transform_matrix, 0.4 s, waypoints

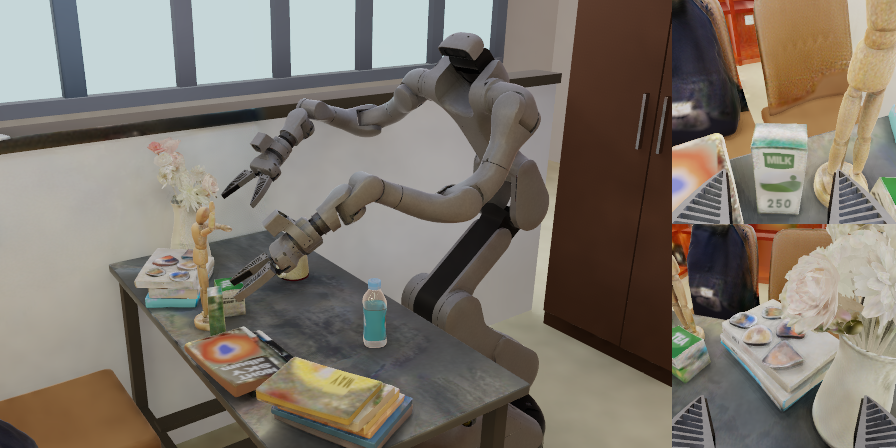R 565 -357 208, 79 21 -57, 25 -97 0, 119. L 781 67 134, 76 -28 -59, -35 -94 0, 82. Camera 1450 1490 868, -52 -78 -34, -83 56 0
right matrix: 0.553 0.255 0.794 0.565 0.148 -0.967 0.207 -0.357 0.820 0.003 -0.572 0.208; gripper: 0.119
left matrix: 0.551 -0.349 0.758 0.781 -0.208 -0.937 -0.280 0.067 0.808 -0.003 -0.589 0.134; gripper: 0.082

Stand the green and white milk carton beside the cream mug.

right matrix: 0.553 0.255 0.793 0.565 0.149 -0.967 0.206 -0.356 0.820 0.004 -0.573 0.208; gripper: 0.120
left matrix: 0.536 -0.409 0.738 0.831 -0.237 -0.912 -0.334 0.048 0.810 0.004 -0.586 0.105
